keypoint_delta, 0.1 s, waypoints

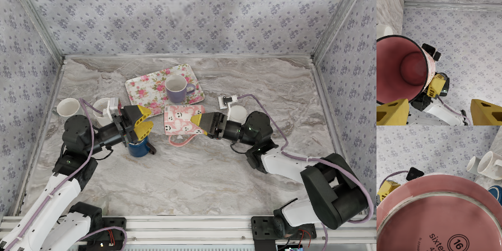R 18 717 424, -97 -6 25, 5 92 40, 86. L -111 659 398, 88 3 48, 0 -100 6, 52. Camera 958, 0 87 50, 100 0 0

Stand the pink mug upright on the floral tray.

R502487497507523509498443487 L500497499500489494501498500
